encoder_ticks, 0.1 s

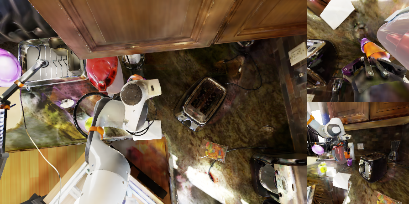R joints 38 -14 -13 -143 -4 148 23, 476 225 178, 27 15 -95, -12 99 12, 7. Camera 306 18 1211, 14 12 -98, 64 -77 0
2475,1887,1904,424,1999,3735,2304,7

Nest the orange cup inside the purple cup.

2456,1914,1927,439,1961,3762,2393,0
